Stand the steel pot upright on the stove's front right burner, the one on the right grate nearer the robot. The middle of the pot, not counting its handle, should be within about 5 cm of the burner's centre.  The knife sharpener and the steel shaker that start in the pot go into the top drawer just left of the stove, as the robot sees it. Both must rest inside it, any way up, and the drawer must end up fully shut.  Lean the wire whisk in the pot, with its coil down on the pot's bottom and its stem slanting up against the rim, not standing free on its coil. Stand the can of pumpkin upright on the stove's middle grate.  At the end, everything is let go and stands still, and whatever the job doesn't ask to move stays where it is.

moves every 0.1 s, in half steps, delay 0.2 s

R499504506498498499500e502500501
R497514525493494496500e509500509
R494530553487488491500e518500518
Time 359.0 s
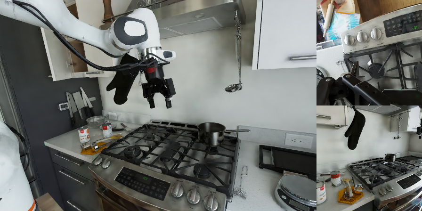C514 R499542391511599490432515571089e391465333

R487548589478482485500e529500532
R476568629474474476500e537502547
R460582666470466470500e541504565
R438594697471456463500e538508581
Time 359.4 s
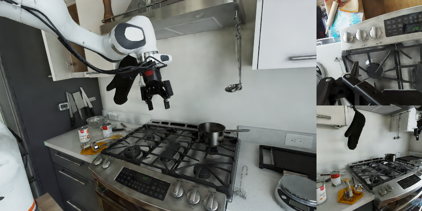C514 R497547401517597484426524563089e393465337

R408602722475448456500e531512596
R369610741481438453500e518518607
R399580673490454466500e510514579
R366586677494446468500e497518583
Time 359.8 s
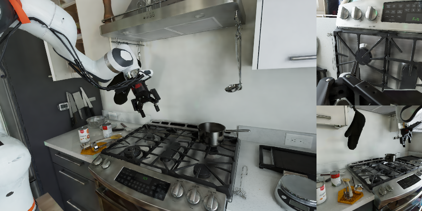C514 R483562433542588478420547537089e397467347

R328592685499434466500e482522587
R363568642502448474500e482518567
R297592654504438473500e461524579
R239610654508424475500e440530584
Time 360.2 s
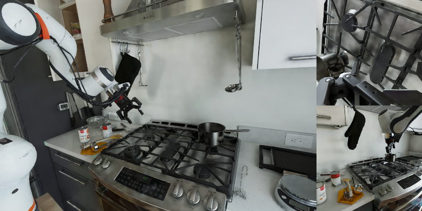C514 R456576462561579493422562508089e395470361

R295586613507440481500e450524565
R251604593508434484500e436530566
R222612570510426489500e423534560
R291584548508442493500e441526542
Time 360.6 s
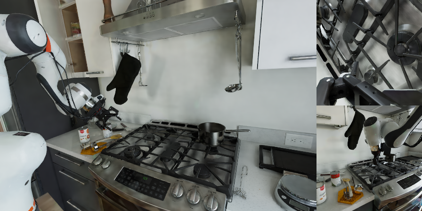C514 R418591479566572520430569483089e387474371

R254600519506438496500e425532539
R240606494504432500500e417534533
R304580490504448500500e437526523
R295588463502448501500e429528518
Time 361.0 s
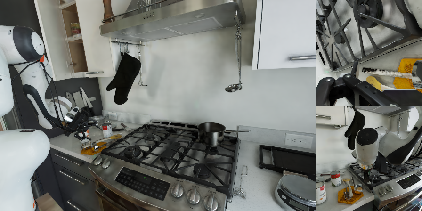C514 R383605483558570541440571464089e377477377

R303588447501448503500e429530512
R305588435499446506500e429528507
R333578431497456505500e437526502
R388554447498470504500e455518500
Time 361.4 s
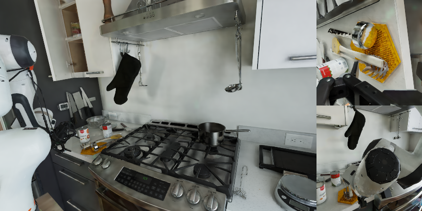C514 R348620474542571557453570446089e366482379

R444528474501484503500e476510499
R480508495501492503500
R497500505
R501496507
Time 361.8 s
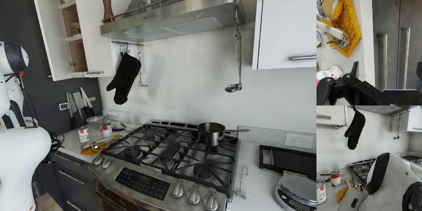C514 R337625468536572560459570441089e360484379

R501496507
R501496507
R502496505
R500496504
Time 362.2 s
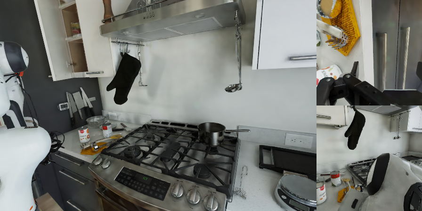C514 R337626468535572560459569441089e360484379

R499496502
R499496502
R499496502
hold
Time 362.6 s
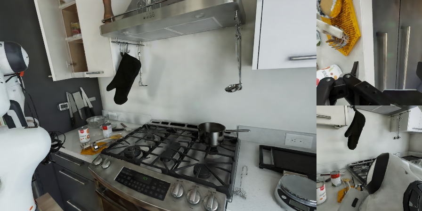C514 R337626469535572560458569441089e360484379

hold
hold
hold
hold
hold
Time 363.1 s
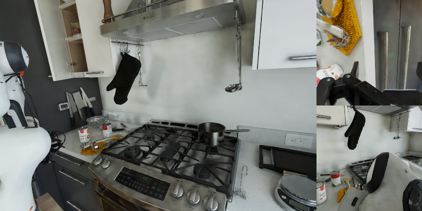C514 R337625469535572560458569441088e361484379

R503518508500500500491
R505534518499498497491
R508560533500498496474
R510584547498498495482
R508596551498498495484
R507604557498498495473
